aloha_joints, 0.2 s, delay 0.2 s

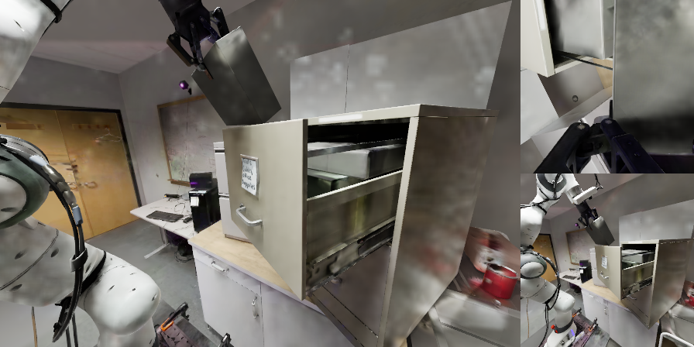R joints 5 -32 -16 -63 -10 70 -84, 254 -169 882, 57 -12 -81, -73 37 -57, 56. Camera -86 -498 730, 81 54 -23, 54 -84 -5
[0.090, -0.550, -0.276, -1.105, -0.179, 1.213, -1.461, 0.64]

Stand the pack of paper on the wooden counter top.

[0.088, -0.538, -0.037, -1.110, -0.124, 1.307, -1.196, 0.19]
